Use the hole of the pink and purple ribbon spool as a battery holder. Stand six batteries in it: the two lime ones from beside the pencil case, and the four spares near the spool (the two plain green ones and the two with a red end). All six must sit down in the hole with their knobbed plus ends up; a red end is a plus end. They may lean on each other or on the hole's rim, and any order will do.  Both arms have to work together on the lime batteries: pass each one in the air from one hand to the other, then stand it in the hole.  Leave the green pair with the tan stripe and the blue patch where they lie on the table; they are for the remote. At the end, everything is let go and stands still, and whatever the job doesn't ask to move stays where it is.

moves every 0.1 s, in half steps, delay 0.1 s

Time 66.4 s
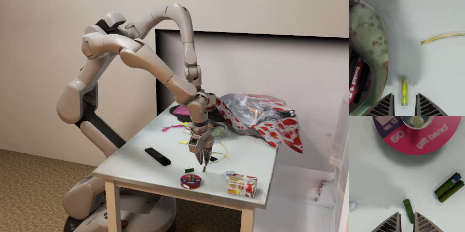C520 R534700639511595530407499537015e452576629 L541699725518598502507501400026e500538755

R497514505492482502500e508514507 L496518501
R497508503498492500500e500514500 L496508499
R491508498 L498504498
R493506497 L498504498
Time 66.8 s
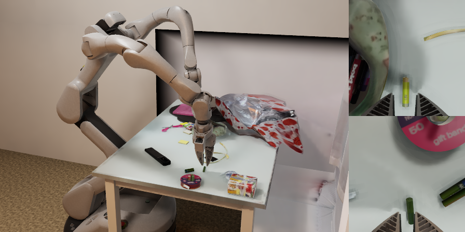C520 R535701639509596527405500530015e455577631 L541701726518598502507501400026e502541755

R494504501 L498504498
R494504501 L498504498
R494504501
R496502501
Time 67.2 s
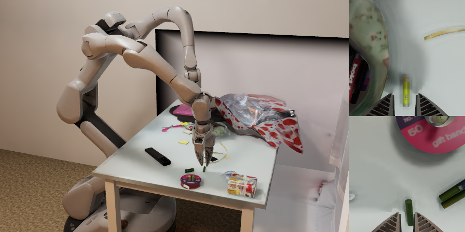C520 R534702639508596527405500530015e454577630 L540702726518598502507501400026e502541755

hold
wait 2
R500512500500500500507 L498510498500500500495
R500524502498502500508 L498522498500500500495
R500530502498502500506 L496530499
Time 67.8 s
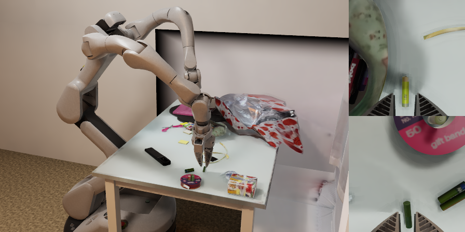C520 R534704639508596527405500530020e455578631 L540704725518598502507501400022e502543755

R500530502 L496532501
R500522502 L498524502e516520507
R503514505 L500516502e515514513
R505504505e500516502 L499508504
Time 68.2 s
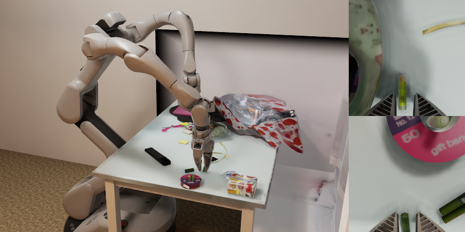C520 R533709639508596526405499531021e455581631 L540708724518598502506501400022e504546755

R505500505 L499502504
hold
L499500504
L499500504
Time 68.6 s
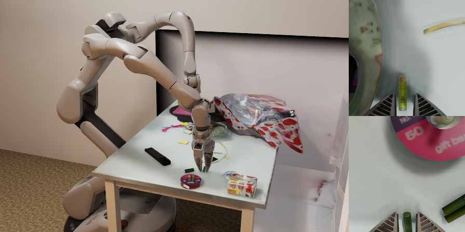C520 R533709639508596526405500530021e455582631 L540709725518598502507501400022e505547755

hold
hold
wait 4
R500500500500500500495 L502500500500500500495
R500500500500500500495 L502500500498500500495
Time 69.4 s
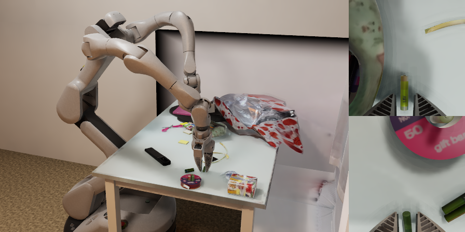C520 R534709639508596526405500530020e455582631 L540709725518598502507501400019e505547756

R500500500500500500494 L500500500498500500494
R500500500500500500494 L500500500500500500494
R500500500500500500494 L502500500500502500494
R500500500500500500495 L502498500500500500495
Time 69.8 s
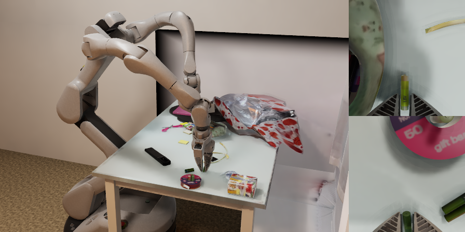C520 R534709639508596526405500530011e455582631 L540709725518598502506501400010e505547756

R500500500500500500495 L500500500500500500495
R500500500500500500495 L500500498500500500495
R500500500500500500495 L500500498500500500495
R500500500500500500495 L500500500500500500495
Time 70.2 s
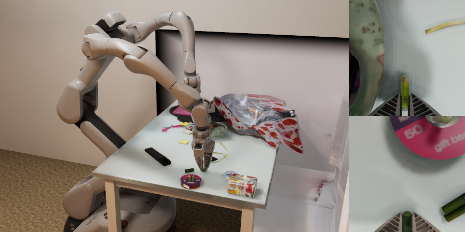C520 R534709639508596526405500530008e455582631 L540709725518598502506501400008e505547756

R500500500500500500507 L498500500500500500507
R500494500 L498492500
R500488500 L498484500
R502472500506510501500 L500466500
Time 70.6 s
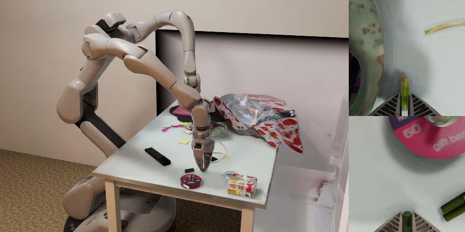C520 R533709640508596527405499530008e454582630 L540707725518598502506501400008e504545756

R505458497512520499500 L498452500
R505458497528544496500 L500440498
R503462497540562496500 L500434500
R495474487545570499500 L499432496494466509500e502458549
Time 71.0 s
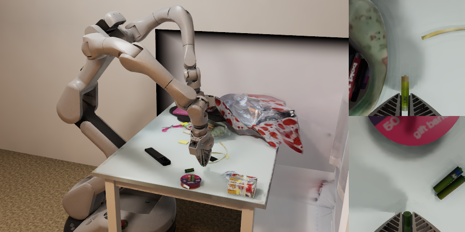C520 R534701641518590541417492555008e447581626 L540697725518598502506501400008e503538761

R493478487546570503500 L498432492485432517500e516470566
R487488488548566506500 L508446480478412523500
R486490491548566506500 L510458469474406530500
R479494488551564508500 L509472463473408536500
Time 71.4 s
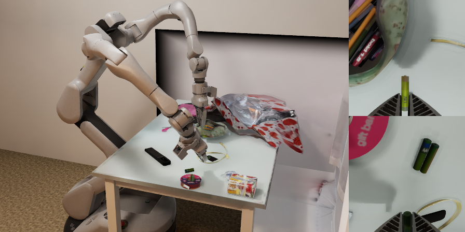C520 R534696641540573555451466580008e434586619 L538685720500600493560494420008e506535772

R479492488553562509500 L506480462471408539500
R477496489555560511500 L503488456472410543500
R476496491555560511500 L505492454473412547500
R471498490556558513500 L504498452474414553500
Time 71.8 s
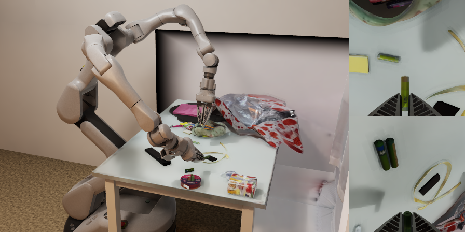C520 R531693639562553558489433573008e420592616 L537680709482592466596508473008e513542785

R471498488558556512500 L504502450475416556500
R471500488560554514500 L505510448476418560500
R467502489560552514500 L503514448477420564500e523594550
R467500489562552513500 L501520449478424568500e519600543
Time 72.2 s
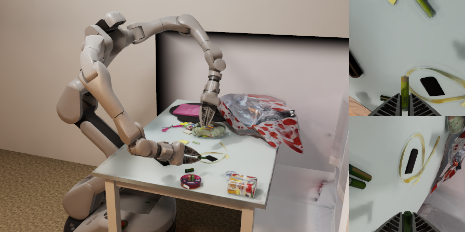C520 R527691637580535549518409537008e408597616 L538677694476573436584549523008e518557794

R467500489562550513500 L498528451481426572500
R467502491565548515500 L497532447481430574500
R467500491566548512500 L497530446481434576500
R465502491566546512500 L499534445482438579500
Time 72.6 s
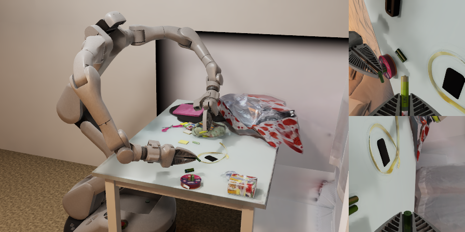C520 R522689634592524531530406483008e398600617 L539678680483548414528586542008e520575799

R465502489566544511500 L498532443480440580500
R465506489568544510500 L490536443481444584500e484606503
R463508491568544510500 L492538444481446584500e480604502
R464510493567544508500 L488544452480448588500
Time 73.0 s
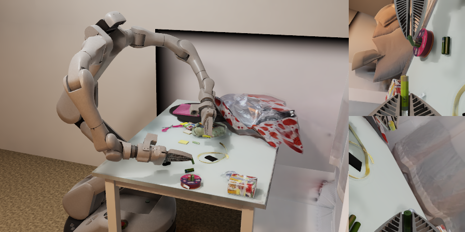C520 R517689630598520510521429433008e392601619 L542679666501527404459588524008e518594798

R465510491567546506500 L487542450478450589500
R468516493566546504500 L484534446476454589500
R470516492568546502500 L484532446476458589500
R473520498562542501500 L485530450477464585500
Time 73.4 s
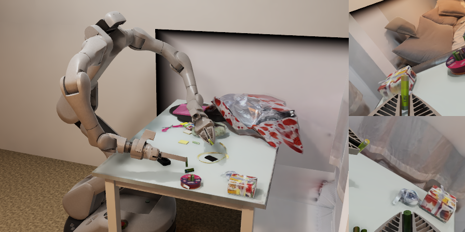C520 R511690626596523486493470405008e389602619 L545683656523517404412545486008e513610795

R477518499557540500500 L484528454478468578500e461570490
R484516501541530501500 L485520468483478557500e469552496
R488512503525518501500 L478528484492488539500
R496506501510508500500 L488514490496496517500
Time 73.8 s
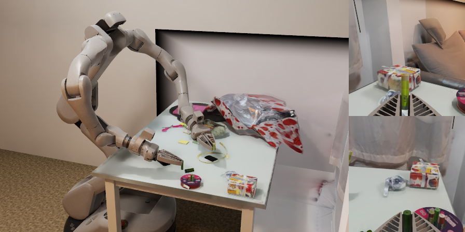C520 R507693626592529472471499404008e390604620 L546687649533517407406502467008e508619793

L489504494
L494502499
hold
hold
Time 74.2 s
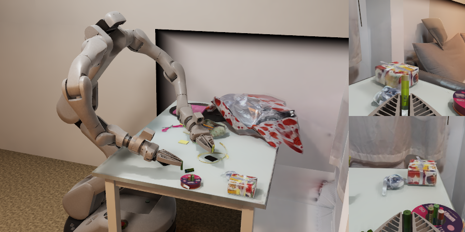C520 R507694626591529472471500404008e390605620 L544687649533517407406500467008e507621792

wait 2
R500502490
R502502481
R508500461500504498500
R515498446500506498500
R528498447498504498500
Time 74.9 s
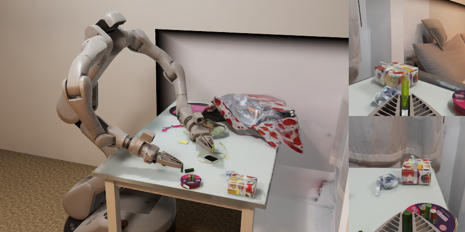C520 R508695619591530470468501405008e391605620 L544687649533517407406500467008e507621792

R537496451497504497500
R534498468
R528502486500502498500
R515510495500498498500
